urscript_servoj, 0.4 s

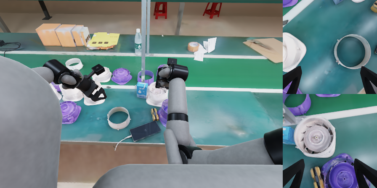R joints 7 -29 -9 -108 -16 73 17, 602 -75 200, 61 -10 -79, -17 -99 -1, 75. L joints -43 62 -52 -94 44 32 -28, 545 268 199, 37 -37 -85, -70 -71 0, 89. Torso joints 720. Base. Camera 66 60 689, 69 0 -72, 0 -100 0
servoj([0.1197, -0.5130, -0.1575, -1.8873, -0.2868, 1.2778, 0.3007]) # right
rq_move(44) # right
servoj([-0.7516, 1.0829, -0.9070, -1.6343, 0.7614, 0.5588, -0.4893]) # left
rq_move(3) # left
set_torso([0.720])
set_base([0.000, 0.000, 0.0000])

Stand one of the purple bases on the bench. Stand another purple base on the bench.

rq_move(45) # right
set_base([0.019, -0.003, 0.0000])
